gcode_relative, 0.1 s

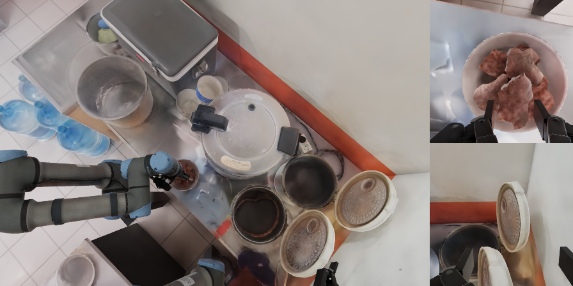R 466 -377 569, 85 -2 -53, -1 -100 2, 87. L 309 215 126, 1 -9 -100, -23 97 -10, 44. Camera 365 30 1225, 15 15 -98, 71 -70 0

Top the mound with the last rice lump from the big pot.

T2 G91 G1 X9.2 Y1.9 Z20.9 A2.8 B0.7 C0.0 S69.6
